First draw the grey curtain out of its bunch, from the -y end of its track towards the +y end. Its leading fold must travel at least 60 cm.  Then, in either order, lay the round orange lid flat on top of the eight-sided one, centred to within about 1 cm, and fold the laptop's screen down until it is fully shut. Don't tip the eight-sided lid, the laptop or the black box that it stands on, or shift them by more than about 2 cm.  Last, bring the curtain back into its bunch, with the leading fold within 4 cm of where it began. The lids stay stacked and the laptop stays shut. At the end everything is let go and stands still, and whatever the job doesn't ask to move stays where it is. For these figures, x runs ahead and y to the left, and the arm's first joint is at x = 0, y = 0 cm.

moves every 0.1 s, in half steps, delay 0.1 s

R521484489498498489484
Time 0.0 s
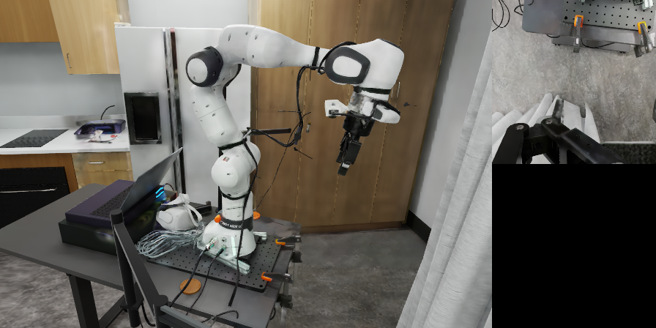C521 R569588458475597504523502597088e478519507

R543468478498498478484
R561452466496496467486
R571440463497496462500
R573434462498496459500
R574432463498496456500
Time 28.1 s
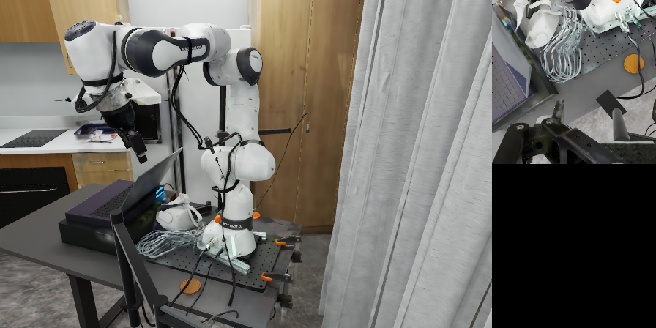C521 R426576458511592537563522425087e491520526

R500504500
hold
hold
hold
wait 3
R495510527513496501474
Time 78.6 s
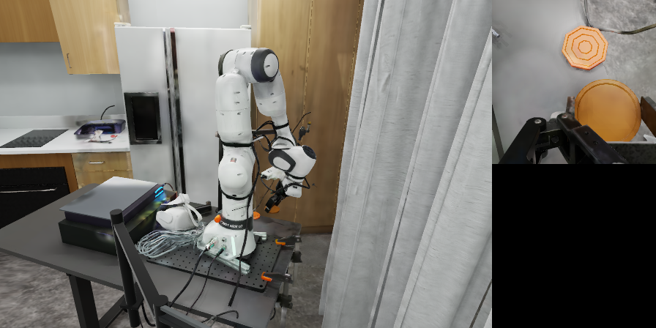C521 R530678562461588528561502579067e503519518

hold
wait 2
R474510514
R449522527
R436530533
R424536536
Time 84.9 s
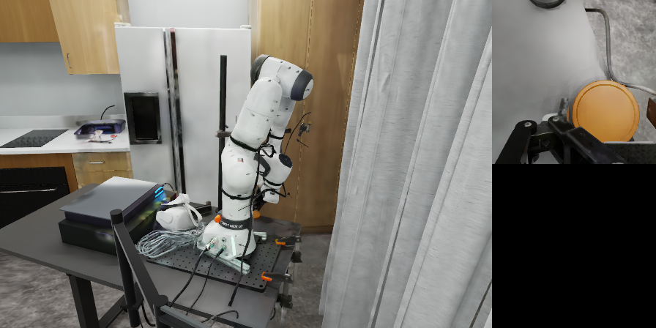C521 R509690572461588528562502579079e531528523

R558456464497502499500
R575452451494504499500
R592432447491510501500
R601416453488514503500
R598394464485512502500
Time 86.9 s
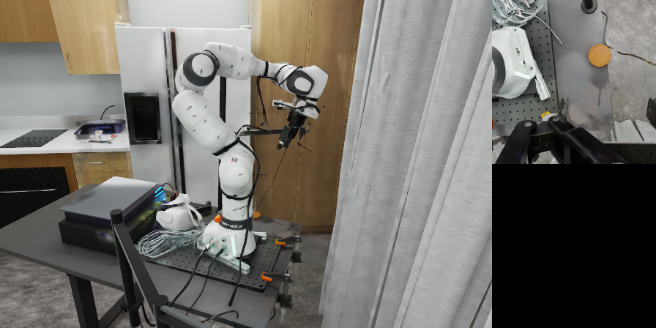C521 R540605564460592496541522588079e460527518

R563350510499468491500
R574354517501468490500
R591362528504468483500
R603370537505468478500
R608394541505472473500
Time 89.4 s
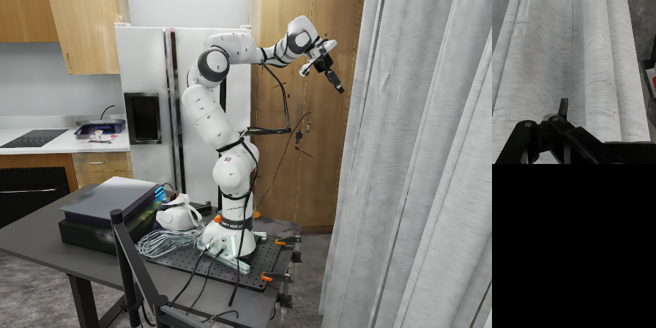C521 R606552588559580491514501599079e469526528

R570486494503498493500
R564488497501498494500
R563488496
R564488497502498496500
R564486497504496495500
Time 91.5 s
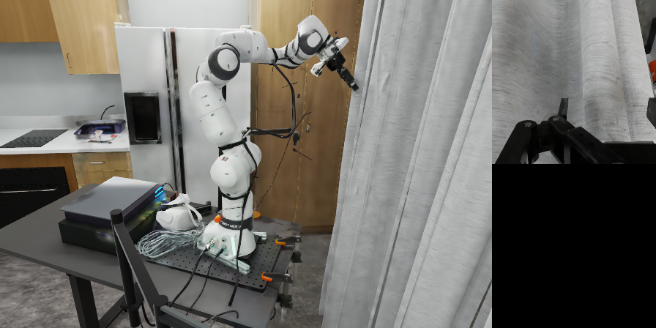C521 R620548588564576493512499599079e478523529

R496502493
R496502493
R497504492
R497504492
R497504492
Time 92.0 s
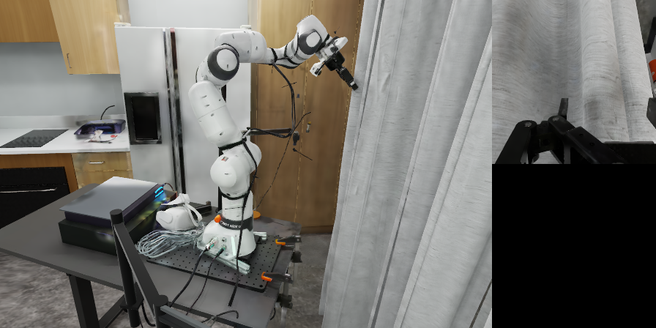C521 R619548588565576493512499599079e477524529

R499502494
R499502494
hold
hold
hold
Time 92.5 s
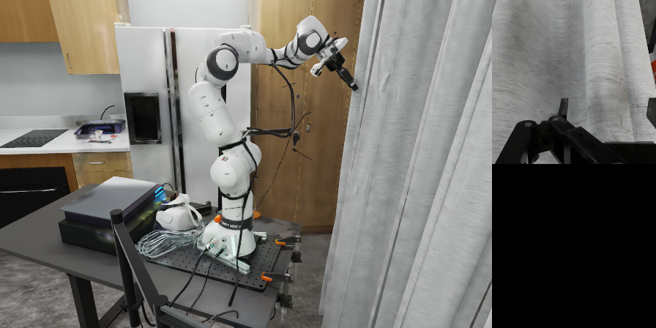C521 R619548587564576492513500599079e477524529

hold
hold
R500500504501500502466
R503500508501500502466
R506500501501500502468
R507500493500500500477
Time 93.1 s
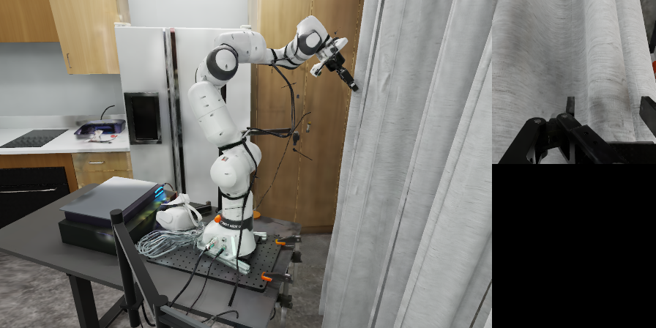C521 R619549586564576492513500599063e476524529

R514500470500500500486
R518500446500500500495
R522500418
R523500401
R523502408
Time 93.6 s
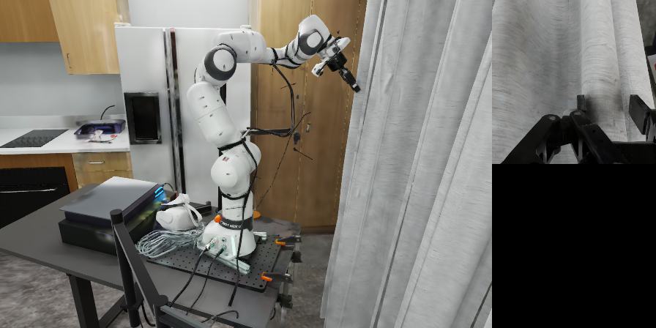C521 R620548580563577491513501599048e475524528

R523502408
R524502410
R524502407501498494490
R524502402501498494490
R524502402501498494490
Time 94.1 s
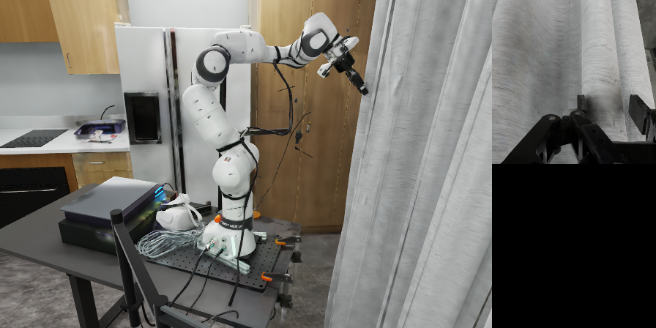C521 R621548562562578490514501599048e471524524

R525502404501496494490
R523502405501496494490
R524502407501496494490
R524502410501496494490
R524502410501496494490
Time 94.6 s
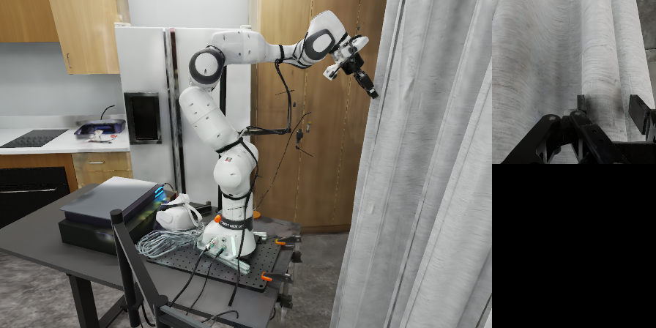C521 R623548543562578490514501599048e468524521

R525502411501496494490
R525502411501496494490
R525502411501496494490
R526502413501496494490
R524502414501496494490
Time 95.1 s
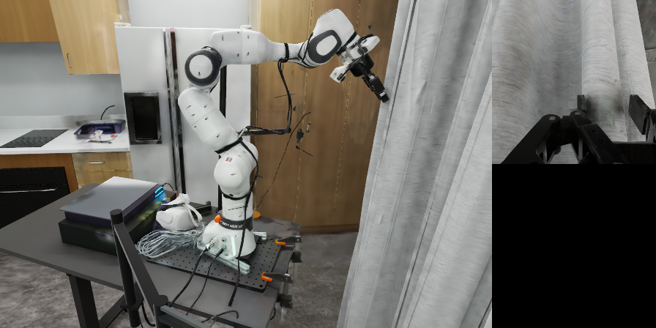C521 R624548524562578490514501599048e467524519

R525502416501496494490
R524502414501496494490
R525502416501496494490
R526502413
R526502413
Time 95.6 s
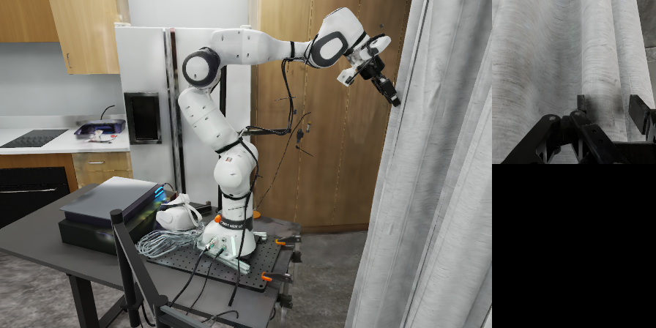C521 R626548506563577490514501599048e468523516

R526502413
R526502413
R526502413
R526502413
R526504410
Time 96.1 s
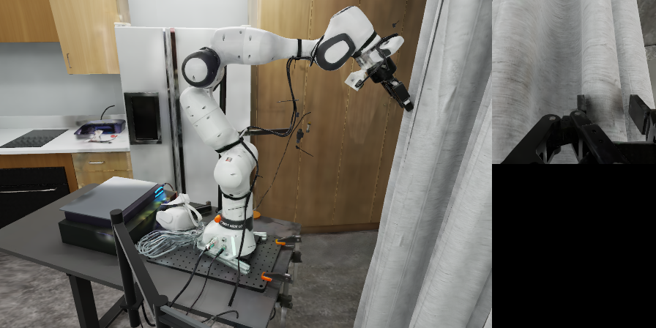C521 R628548489564577491514501599048e470521512

R525504409
R527504408
R526504406
R528504405
R528504405
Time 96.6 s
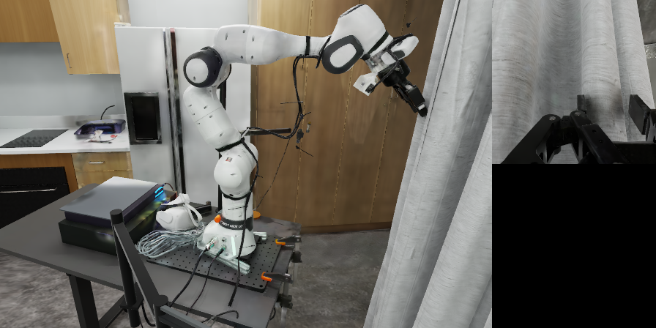C521 R629548471564576491514500599048e474520509

R527504403
R527504400
R528504402
R528504405
R526504413
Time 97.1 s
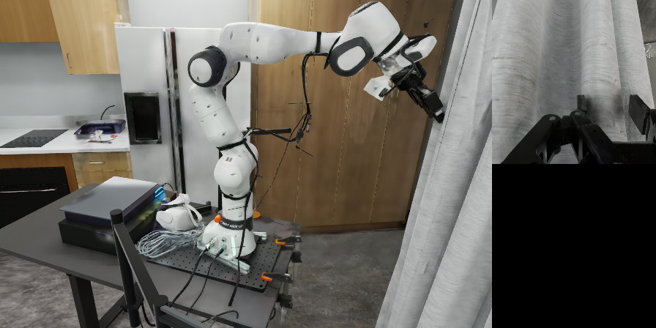C521 R631548453565576491513500599048e479518504

R526504425
R525504437
R523504450
R521504466
R521504470
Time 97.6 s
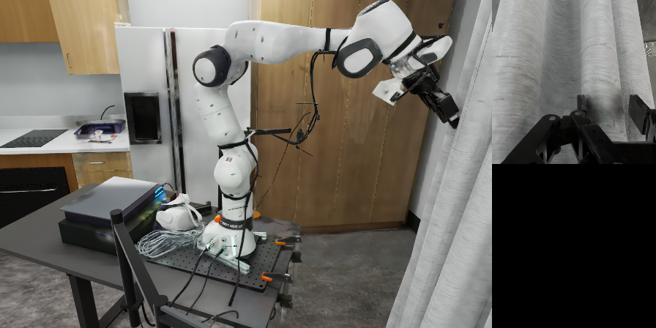C521 R632548441565575491513500599048e484517501

R522504475
R522504475
R521504473
R521504473
R521504473
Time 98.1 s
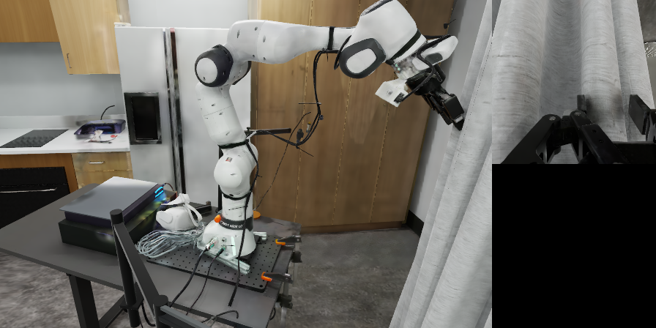C521 R632548437565575491513500599048e486517500

R521504477
R521504485
R520504490
R519504493
R520504494
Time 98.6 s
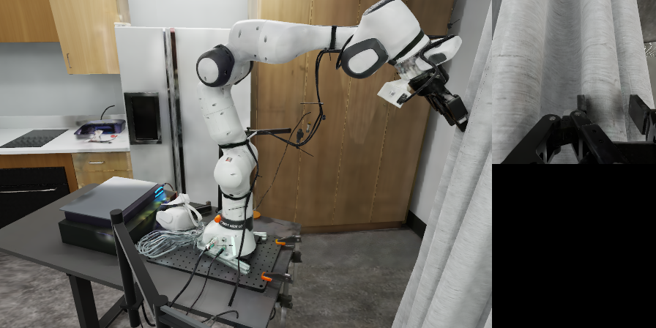C521 R633548435565575491513500599048e488517499

R520504494
R518504496
R519504500
R518504503
R519504507
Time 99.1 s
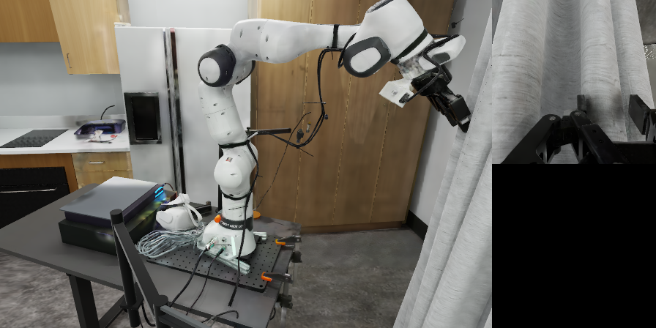C521 R633548433564576492513500599048e489517499

R518504510
R518504510
R518504510
R503500512500500500540
R488494515500500500540
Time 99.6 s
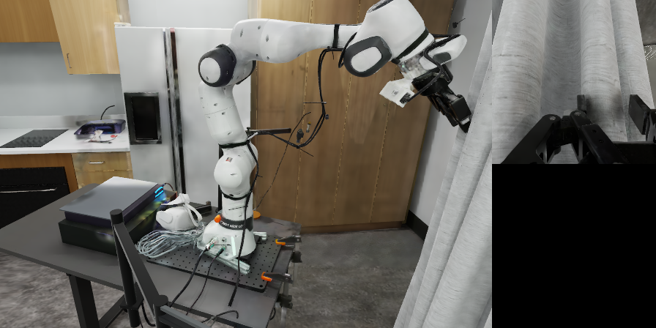C521 R633548433564577492513500599048e489517499

R461484517500500500539
R436478519500500500531
R419474518500500500522
R427480515499500498514
R429490514497502499505
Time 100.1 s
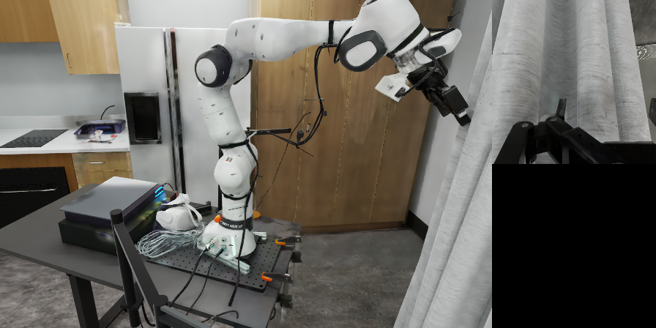C521 R629544434564576493512499599085e486517499

R435500513
R437506513
R442508513
R446508512
R450508510
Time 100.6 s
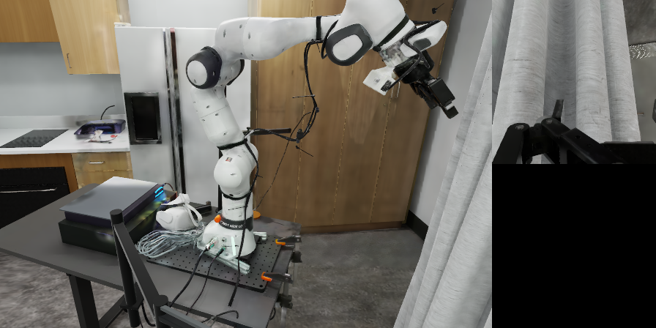C521 R622541435565576493512499599087e479518501

R454508510
R454508510
R456510509
R460512508
R465512508
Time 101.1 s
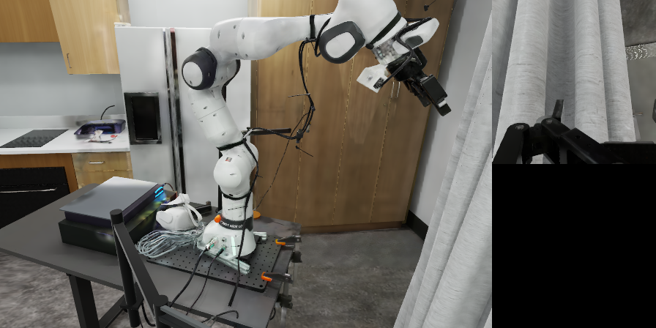C521 R618540436565576494512498599087e476519502

R471514506
R473514505
R474516504
R474516504
R478512507
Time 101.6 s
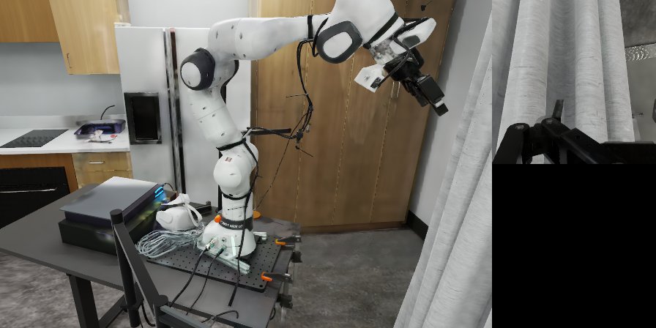C521 R616540436565576493512499599087e475519503

R484508508
R493502507
hold
R506498499
R508498495
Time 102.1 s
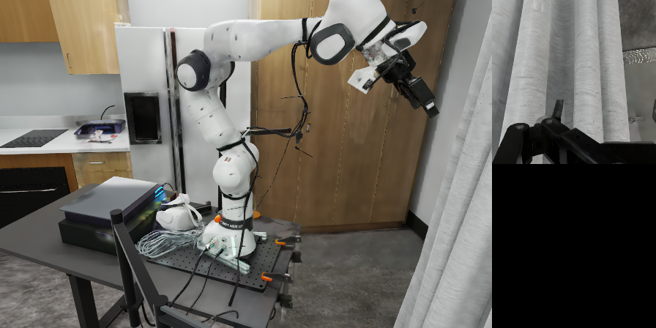C521 R613541438564577492512500599087e472520505

R507498493
R507498493
R507500493
R506500494
R507500496
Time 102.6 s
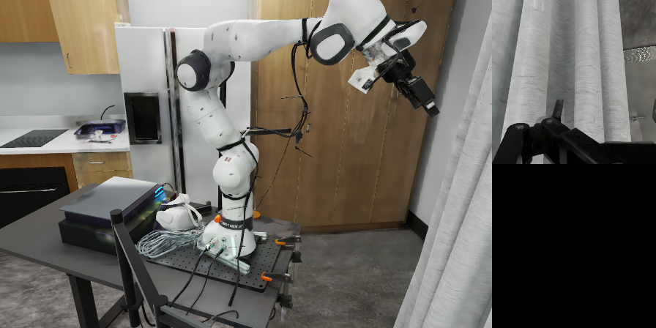C521 R613541437564576492513500599087e472520505

R505500497
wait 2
R500496500
R500496500
R500496500
R500496500
hold
